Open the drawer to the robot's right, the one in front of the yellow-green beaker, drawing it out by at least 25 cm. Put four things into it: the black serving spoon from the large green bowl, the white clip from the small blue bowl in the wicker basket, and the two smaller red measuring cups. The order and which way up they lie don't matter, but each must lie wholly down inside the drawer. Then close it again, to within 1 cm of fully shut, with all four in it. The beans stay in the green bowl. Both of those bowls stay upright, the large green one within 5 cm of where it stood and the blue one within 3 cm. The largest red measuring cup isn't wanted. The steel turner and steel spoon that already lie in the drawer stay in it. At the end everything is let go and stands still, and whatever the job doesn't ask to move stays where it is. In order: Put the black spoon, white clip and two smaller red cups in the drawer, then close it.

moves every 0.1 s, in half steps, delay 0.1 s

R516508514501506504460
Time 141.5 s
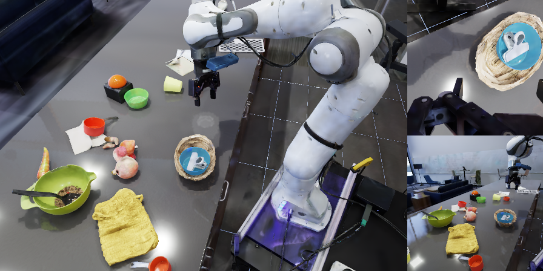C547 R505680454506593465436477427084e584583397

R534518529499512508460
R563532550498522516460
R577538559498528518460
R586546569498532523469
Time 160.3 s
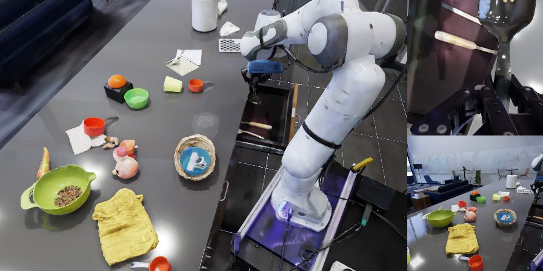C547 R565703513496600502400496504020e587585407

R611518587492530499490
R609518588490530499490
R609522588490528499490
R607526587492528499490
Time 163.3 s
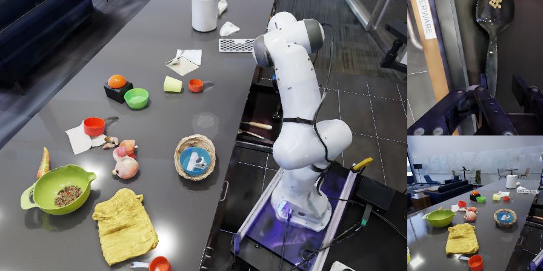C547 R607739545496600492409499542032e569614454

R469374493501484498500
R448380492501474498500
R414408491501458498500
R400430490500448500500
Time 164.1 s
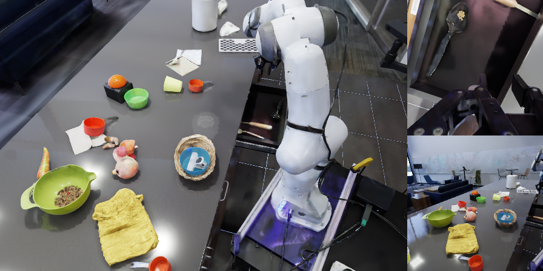C547 R572708543501600493402500479032e566598435

R385488495504442501500
R387488496504440501500
R386492497502440501500
R386492497501440503500
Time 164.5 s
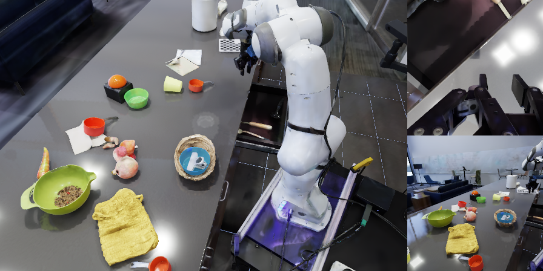C547 R548705542502600496421500439032e562598433

R384496497501440503500
R384500497501440503500
R384502497501440503500
R384502497501442503500
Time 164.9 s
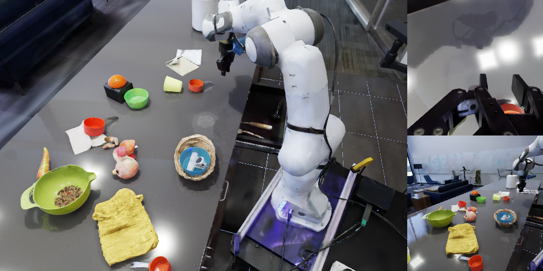C547 R523705541502600498456499410032e557601433

R386500499501442503500
R384500499501440503500
R396526499499446502500
R411552500499454502500
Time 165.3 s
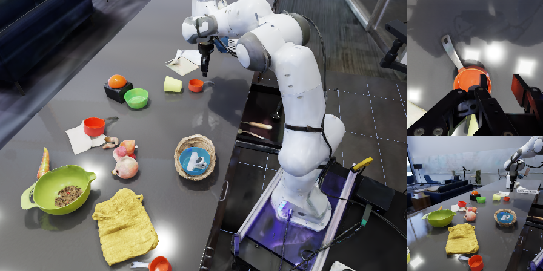C547 R499706540500600500497500400032e550606436

R453568502500476500500
R481562506502494501500
R501530503
R500508500
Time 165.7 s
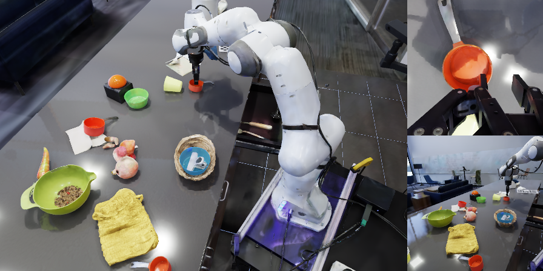C547 R494718540501600500507500400032e546612440

R496496499
R498496499
hold
hold
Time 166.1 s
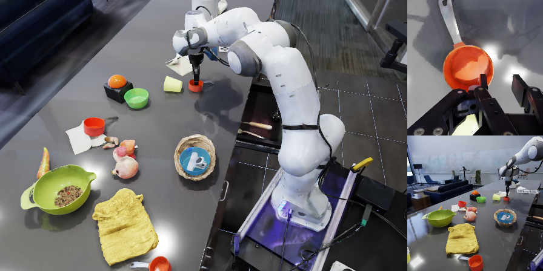C547 R493718540501600500508500400032e546612440

R502506501499488502500
R508512503499476502500
R514524507499464502500
R515534512500456500500
R511546510500466500500
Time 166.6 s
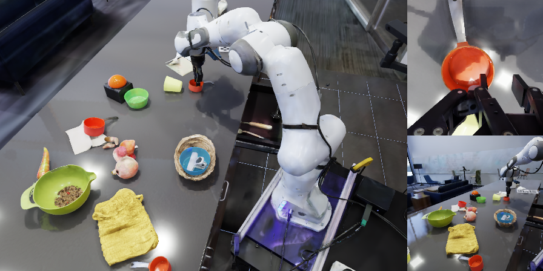C547 R496721541500600499532499405032e547613442

R507552509502476501500
R502544505502488501500
R499536502
R497518501500500500468
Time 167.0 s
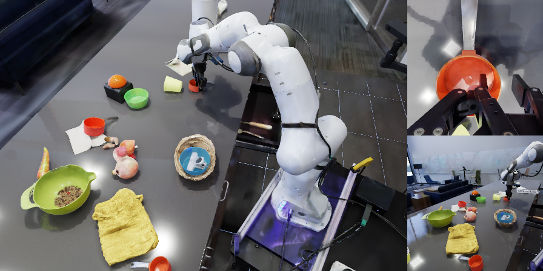C547 R497731542500600499542499409032e547616445

R497506503500500500468
R499500504500500500470
R499500502500500500480
R500504500500500500489
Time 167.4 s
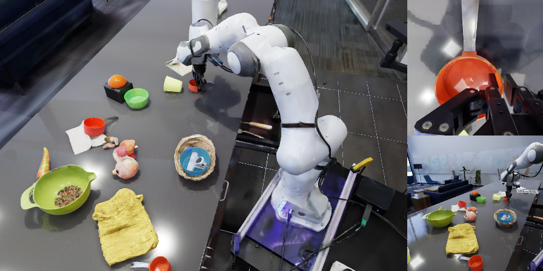C547 R496731542500600500542500409005e547617445

R503508499500500500495
R503486499500500500495
R502466501
R500428500
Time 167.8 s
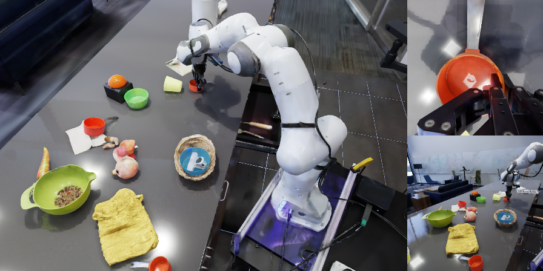C547 R496729542500600499542500409004e547615444

R500402500
R501402498
R502416501
R499442502
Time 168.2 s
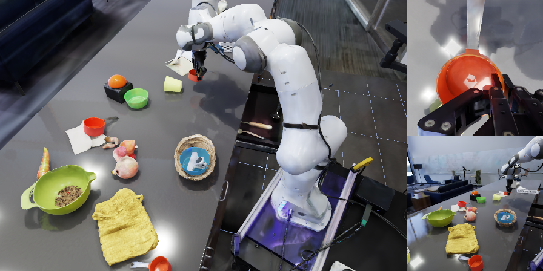C547 R496711542499600499542500409004e550610441

R499456502
R500478500
R500492500
hold
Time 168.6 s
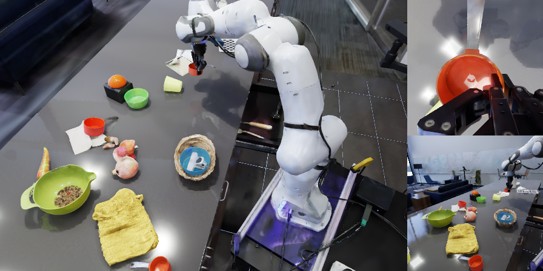C547 R496705542500600499542499409004e551608440

hold
R499496502
R499496502
R499496502
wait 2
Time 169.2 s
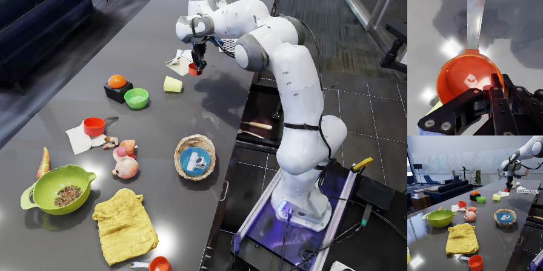C547 R496705542500600500542500409004e551608440

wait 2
R526498505500506500496
R552498510500512500496
R591496518500520500496
R609496522500526500496
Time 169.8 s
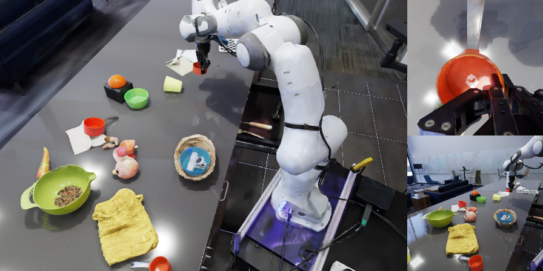C547 R506704545501600500534499406004e554606439

R625496526499528502496
R627498526501530503496
R629502525501530503496
R627506524500530500496
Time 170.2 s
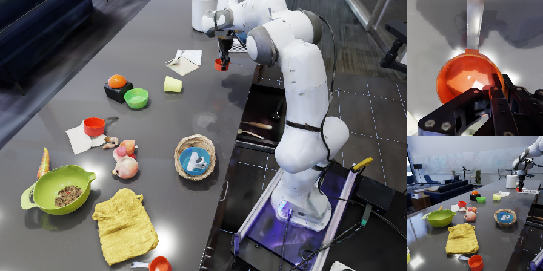C547 R534704550500600500512500401004e562603439

R625510526500530500496
R625514530502530501496
R625526530501528503496
R623538529499528502496
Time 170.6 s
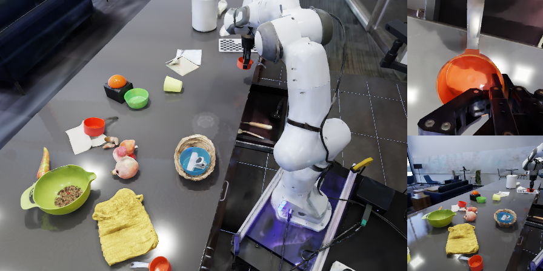C547 R561706556501600500489500401004e568603442

R605568527499524502496
R587592525502520501496
R547622517502512501496
R524634511500506500496
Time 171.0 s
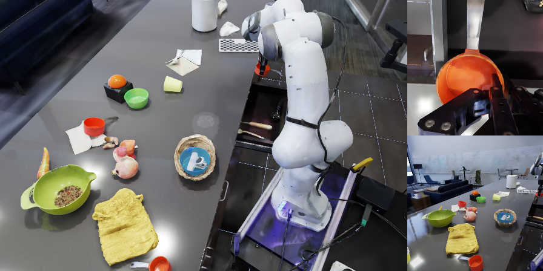C547 R581724559501600500474500403004e571610450

R500636506
R498634506
R498612506
R500592506
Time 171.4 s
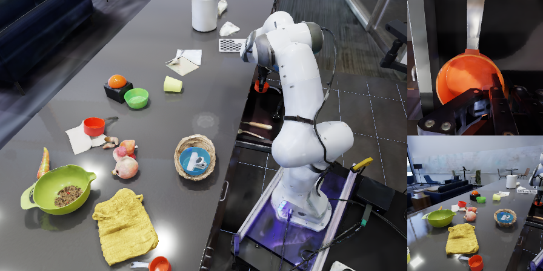C547 R581751559501600499474499404004e569621459

R497560508
R498544506
R499520504501500503522
R499506504501500503522
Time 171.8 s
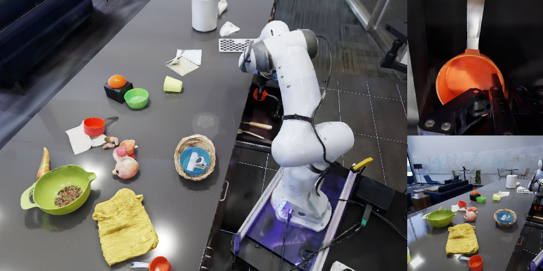C547 R581761560501600499474500404005e569628463

R499498502501500503520
R498500499499500502512
hold
hold
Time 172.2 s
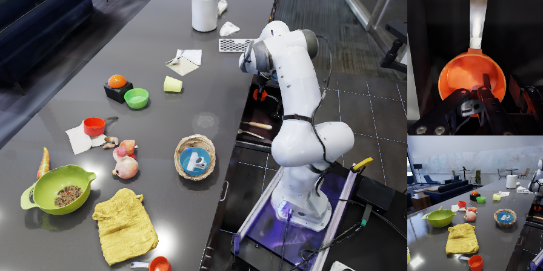C547 R581760560500600499474499404026e570628463

hold
hold
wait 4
R499474502
R499448502
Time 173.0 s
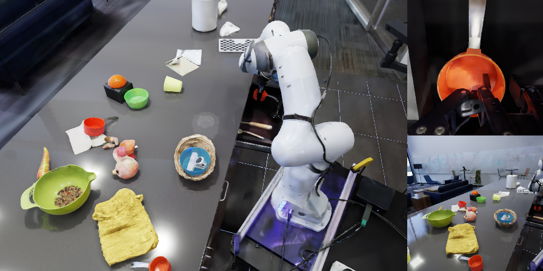C547 R581760560500600500474500404026e570626462

R501404498
R503382492
R498368487
R494368481
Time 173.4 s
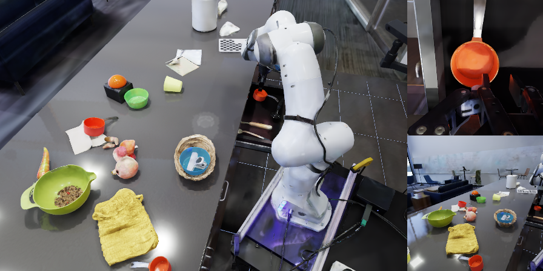C547 R580737561499600500474500403026e571615455

R479378457499500497508
R465390437501498498508
R446424406501498498506
R440448389
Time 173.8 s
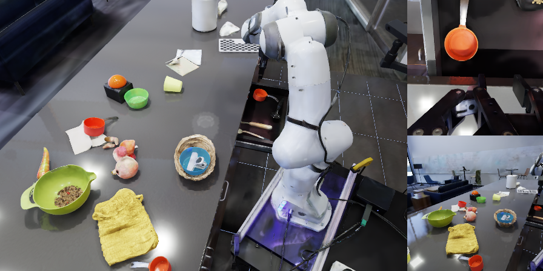C547 R573714550499600500475500403034e572601440

R434478381
R432488380501498498500
R432492380
R434492383501498498500
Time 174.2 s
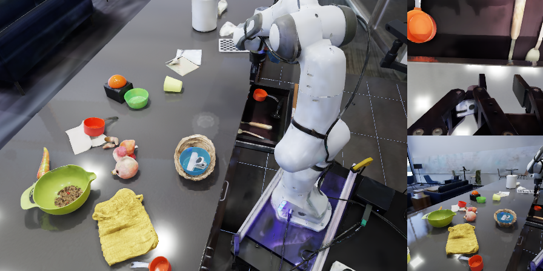C547 R558710526499600499477499403034e575590421

R432490382
R430492381503498499500
R432492380
R434492381500498500500
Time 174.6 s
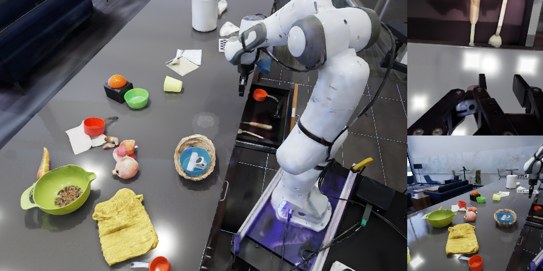C547 R543708502500600500478500402034e582584406

R436492382
R436494382501498498500
R438494378
R438494376500498500500
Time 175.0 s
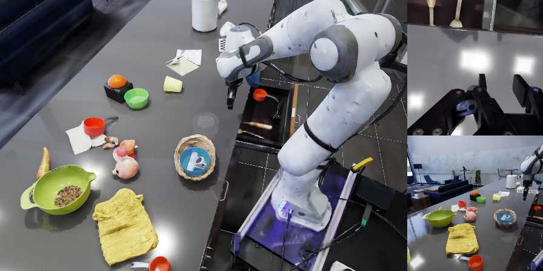C547 R529706477500600500480500402034e589583393

R439494378
R439496378500498500500
R441496375
R443496373
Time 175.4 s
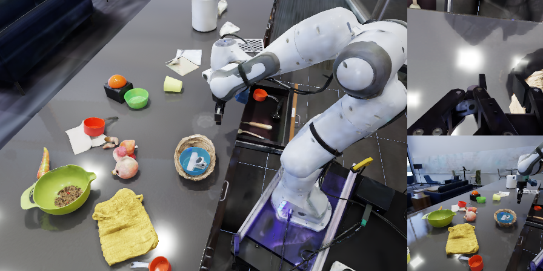C547 R516705452500600500482500402034e596584383

R447496375500498500500
R447498375
R448500373
R450500374500498500500
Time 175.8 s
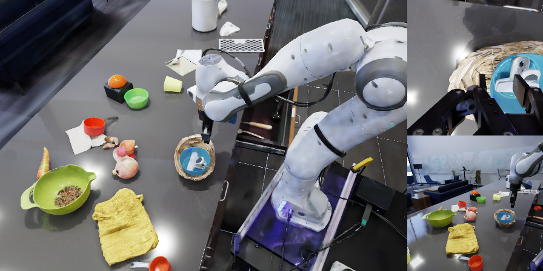C547 R504705427500600500484500401034e600585379

R452498374
R450498374
R452500372498498499500
R452504372
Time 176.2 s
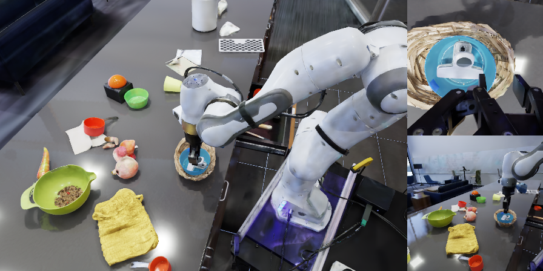C547 R494704400500600500486500401034e599585378

R452502374
R452502372500498500500
R452502372
R453502375
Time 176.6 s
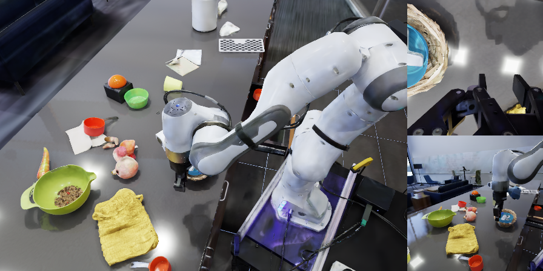C547 R484704373499600500488500401034e590584379

R453502377501498498500
R452504374
R452504374
R451502376503498499500
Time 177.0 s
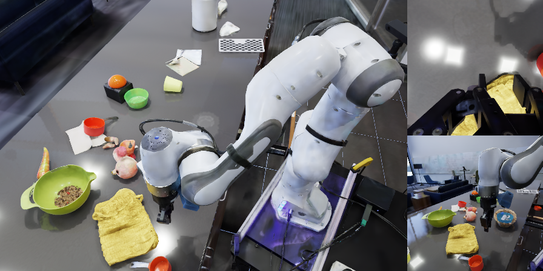C547 R475705347500600499489499401034e575585381

R457524393
R463550408
R479570452
R489566483
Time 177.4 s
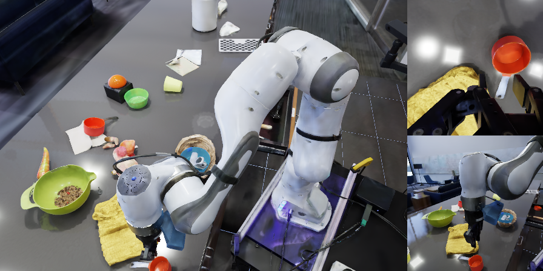C547 R468713327501600499491500400034e558589384

R500532506
R502510501
hold
hold
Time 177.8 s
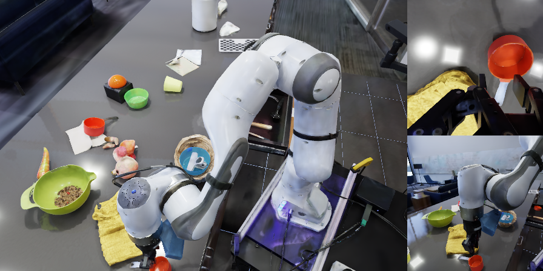C547 R467717328500600500491500400034e552591385

R502500505
R501500503
hold
hold
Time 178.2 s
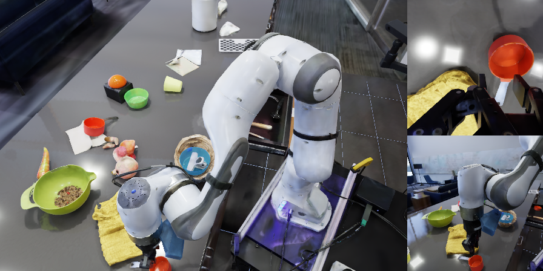C547 R467717328500600500490500400034e552591385

hold
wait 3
R513518505500510500500
R524536509500520500500
R525554507499518502500
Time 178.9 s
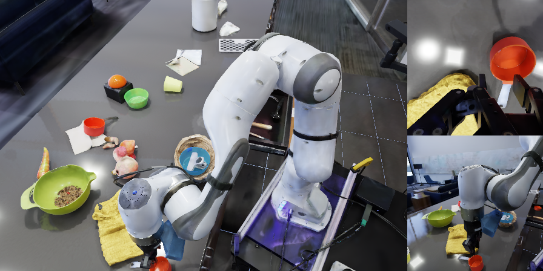C547 R470721329501600501483501401034e551591385

R516558504499514502500
R504550499497508501500
R497540497
R496518499499500502466
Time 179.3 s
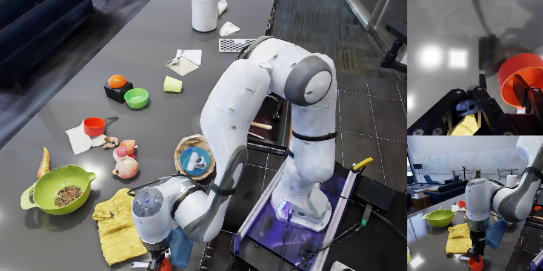C547 R472731330500600500477500403034e548593385

R499506496500500500466
R497500497500500500468
R498502499500500500477
R498502499500500500487
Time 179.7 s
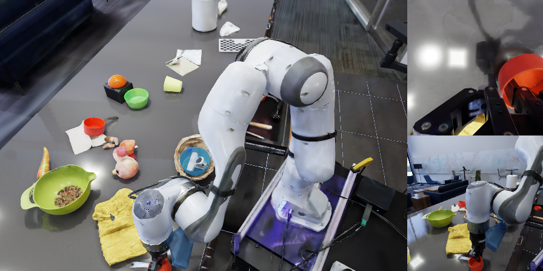C547 R472731329500600500477500403006e547593385

R501504498501500498494
R500484500498500499494
R500464500498500499494
R500426500
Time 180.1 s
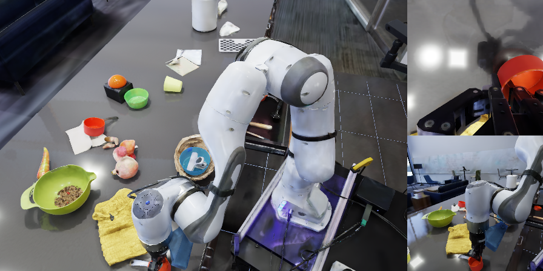C547 R472729329500600499477499403005e550592385

R504406499
R503404497
R503414499
R500440500
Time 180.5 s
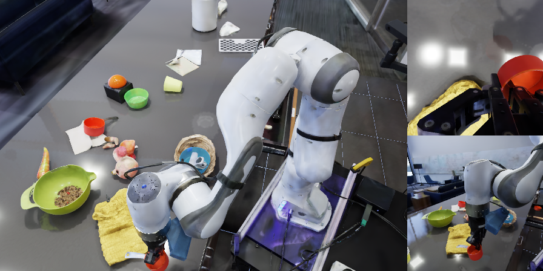C547 R472710329500600500477500403005e561587383

R500458500
R501482498
R500494500
hold
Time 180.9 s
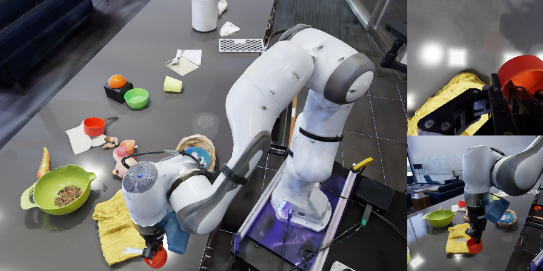C547 R472705329500600500477500403005e566586382

hold
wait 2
R506498525500508500494
R512498551500516500494
R523498591502528501494
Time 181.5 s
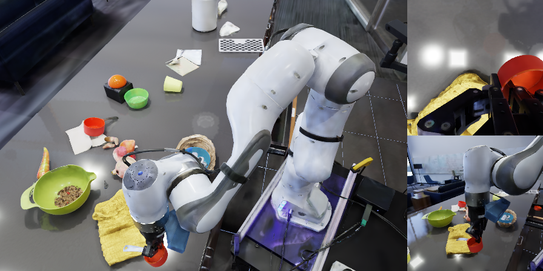C547 R473705334500600500471500404005e569586381

R527498608500536500494
R531498626499542502494
R531498628499542502494
R532498630499542502494
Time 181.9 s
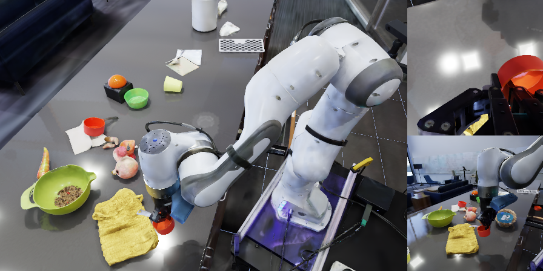C547 R479704359500600500444500417005e582584380

R533498629500544500494
R532498630500544500494
R532498630500542500494
R530498630500542500494
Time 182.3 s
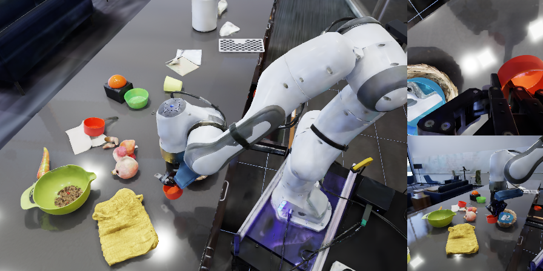C547 R486704386500600500420500440005e591584378

R532498630500544500494
R532498630500544500494
R532498630502542501495
R534498631503542499495
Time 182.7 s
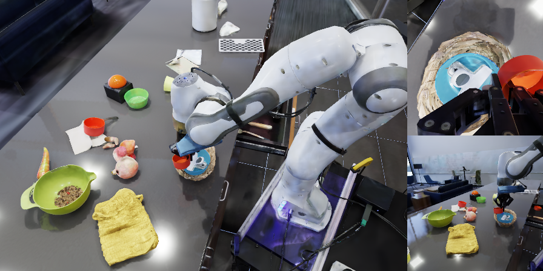C547 R492704414500600499405500469005e592584378

R534498629501544498495
R539500629500544500495
R541500629500544500495
R548502626501544498495
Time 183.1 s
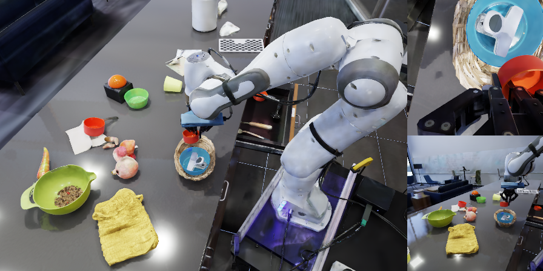C547 R501703441499600500400499502005e589584381

R551504624501544498495
R558504623501544498495
R561502622500546500495
R566504617500546500495
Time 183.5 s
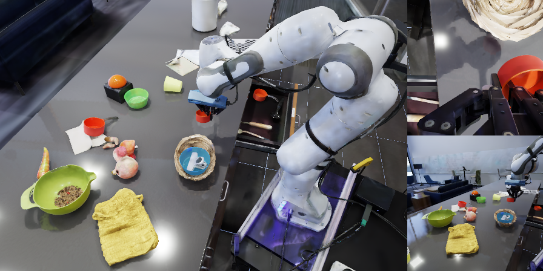C547 R513704466500600500406500535005e584583388

R569506616501544498495
R577508612501544498495
R578506609501544498495
R585506607500544500495
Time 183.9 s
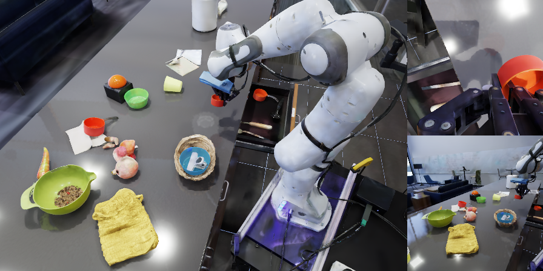C547 R529705489500600500424500565005e581583397

R586508603501544498495
R589510602501544498495
R591510601501542498495
R592510599500542500495
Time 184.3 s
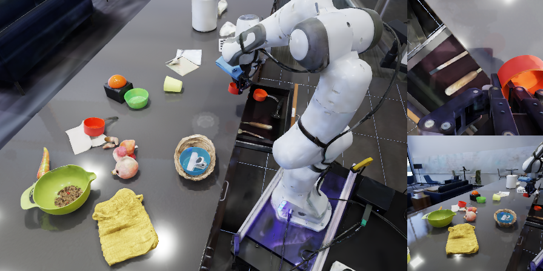C547 R548706509500600500449500586005e579585409

R594510599500544500495
R590516598498544499495
R588522597498542499495
R577554587498536499495
